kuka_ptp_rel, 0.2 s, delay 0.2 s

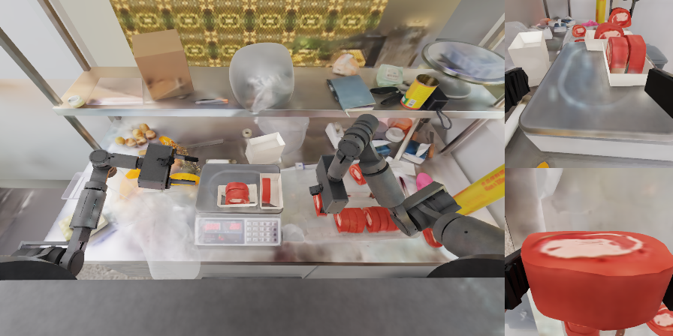R joints 135 -74 -118 -97 34 133 -40, 416 -243 150, 0 0 -100, 100 1 0, 72. L joints 67 68 79 73 -80 -91 -100, 522 215 194, 4 -95 -31, -100 -4 0, 96. Torso joints 147. Base. Camera 62 1 851, 58 0 -81, -1 -100 0

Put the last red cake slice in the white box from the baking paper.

R: PTP_REL {A1 4.48, A2 -5.46, A3 -1.72, A4 9.10, A5 -2.51, A6 -2.78, A7 0.76}
R: GRIP(69.9)
